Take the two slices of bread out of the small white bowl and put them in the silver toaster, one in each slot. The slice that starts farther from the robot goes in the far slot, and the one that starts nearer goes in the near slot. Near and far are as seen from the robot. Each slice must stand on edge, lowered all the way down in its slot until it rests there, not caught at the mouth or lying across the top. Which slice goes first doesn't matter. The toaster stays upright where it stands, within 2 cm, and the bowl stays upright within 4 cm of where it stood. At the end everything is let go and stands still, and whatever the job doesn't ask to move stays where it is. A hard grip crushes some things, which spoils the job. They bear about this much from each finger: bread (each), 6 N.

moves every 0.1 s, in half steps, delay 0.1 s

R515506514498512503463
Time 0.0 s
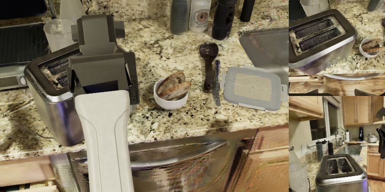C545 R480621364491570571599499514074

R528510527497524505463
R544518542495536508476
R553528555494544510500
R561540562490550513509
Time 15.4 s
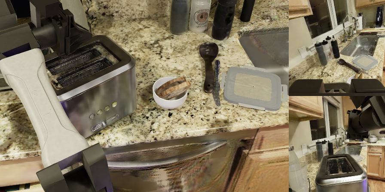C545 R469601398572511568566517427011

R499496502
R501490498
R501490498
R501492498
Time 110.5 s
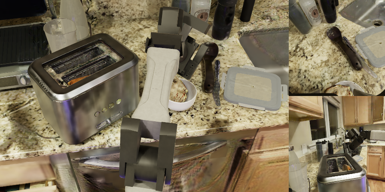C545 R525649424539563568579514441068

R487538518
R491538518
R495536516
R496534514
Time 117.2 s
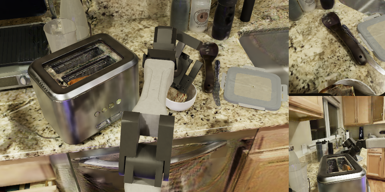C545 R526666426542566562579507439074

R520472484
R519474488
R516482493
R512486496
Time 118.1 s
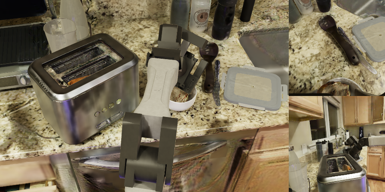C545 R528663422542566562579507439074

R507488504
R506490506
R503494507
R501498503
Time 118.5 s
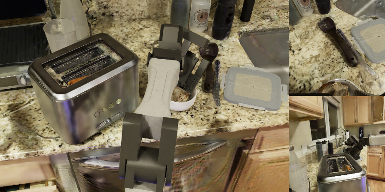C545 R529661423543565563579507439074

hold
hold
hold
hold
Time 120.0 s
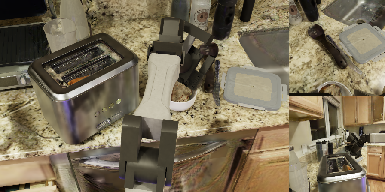C545 R533655419554562556570504429074

R499516487491512499500
R496528488488508500500
R495528490490506501500
R494528491490506501500
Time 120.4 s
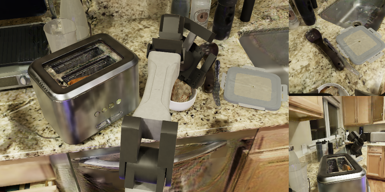C545 R534653418556561555568504426074

R494528491490506501500
R494526491490506501500
R496524495492504502500
R500522500494502501500
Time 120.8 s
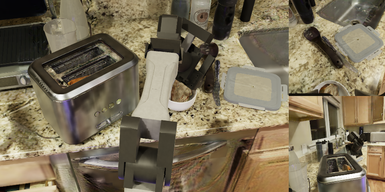C545 R533654417558562553566502425074

R503518502
R503512502
R503504502
R503498502
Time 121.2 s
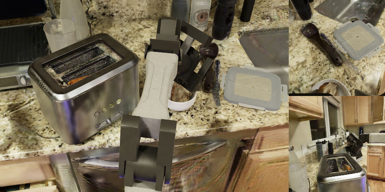C545 R533656417558564551566501425074

R503496502
R501496503
R501496503
R501496503
R501496503
R501496503
R501496503
R501496503
R498496503500500500460
R498496503500500500460
R500500500500500500461
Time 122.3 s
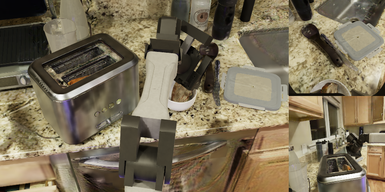C545 R533655418558563552566502425050

R500510493496500500483
R500512493
R499514494
R500512493
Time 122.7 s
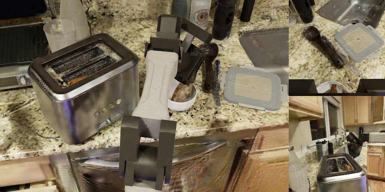C545 R534654418558563552566502425022

R500512493
R500512493
R500506496
hold
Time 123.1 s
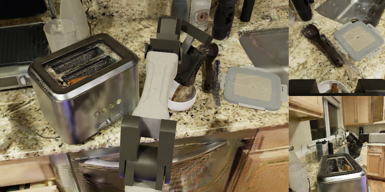C545 R533656418558564551566501425021

hold
hold
R500496500
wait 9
R502498504507500507500
R503500507515500514500
R500500507515500514500
R498488511517500511500
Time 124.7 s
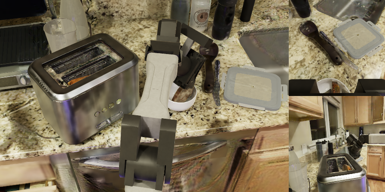C545 R533660416557566549565500424021

R498460518522500507500
R498456518523500505500
R498454518520498506500
R497454517520498506500
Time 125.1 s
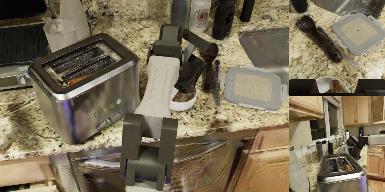C545 R533663416556568548565501424021

R499454516520498503500
R499462513515500502500
R499478509509500501500
hold
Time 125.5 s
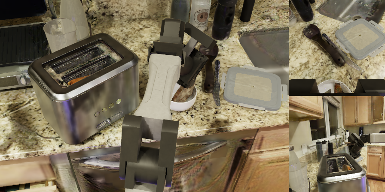C545 R533656418554564555565509425021

R500512500
R501512498
R501512498
R501512498
R501512498
R501512498
R501510498
R501510498
R501510498
R500516500
R500522500
R500520500
R500520500
R500522500
R500520500
R500520500
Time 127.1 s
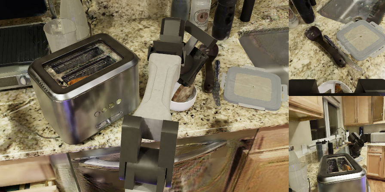C545 R533655418554564555565510425021

R500518500
R502514501
R501510503
R501504503
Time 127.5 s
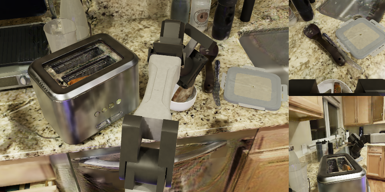C545 R533658418554565554565509425021

hold
hold
hold
hold
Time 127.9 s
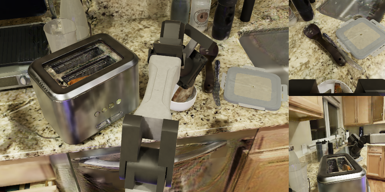C545 R533658418554564555565509425021

hold
R500500500500500500489
R500500500500500500489
hold
hold
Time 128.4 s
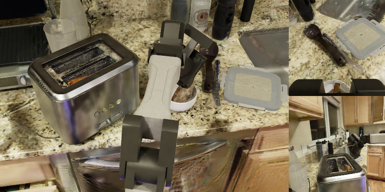C545 R533658418554564555565509425011

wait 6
R500496496497500501500
R500492493
R500480493
R500468493
R503448492499502497500
R504432490503502495500
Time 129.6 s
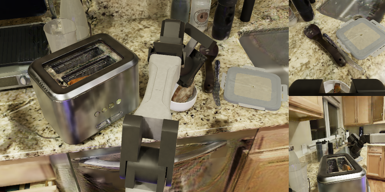C545 R533657419554564554565509425011

R502412485508506484500
R503402480510510476500
R492382479512514465500
R475350480520514456500
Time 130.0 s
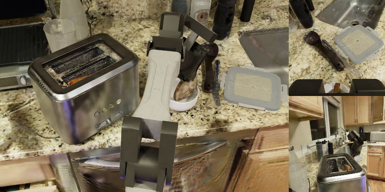C545 R535651418559560553563507423011

R477356483522510464500
R466324490537510464500
R485346490535508475500
R474328493543510473500
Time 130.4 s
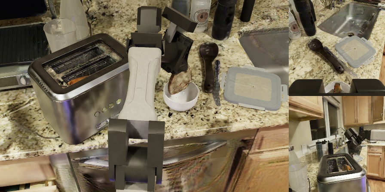C545 R528642419569548554561499421011

R482358491534508479500
R459340493540508473500
R468360492533504481500
R454332490541506476500
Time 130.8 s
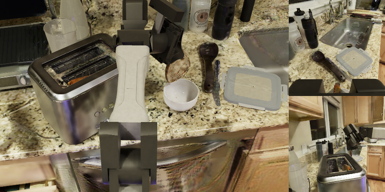C545 R524632420575535555559500419011

R472348485538506481500
R452330482542506479500
R463356479535504486500
R446342478537502483500
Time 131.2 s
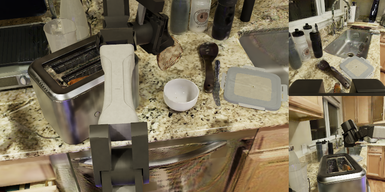C545 R517622422579522558559502419011

R463362477532502487500
R453372473530500490500
R441378470526496493500
R429378467526494493500
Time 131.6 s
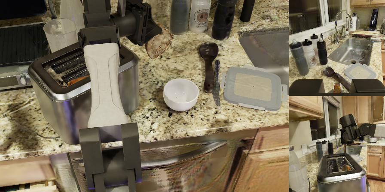C545 R509613423579513560560503420011

R444388469525494494500
R439402469521492497500
R440408465520492498500
R427412462519490500500
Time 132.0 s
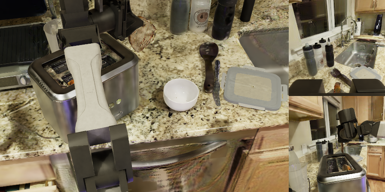C545 R497608423576508564564504423011

R438414464519490500500
R429418463520488503500
R427422462520486506500
R423426461519486507500
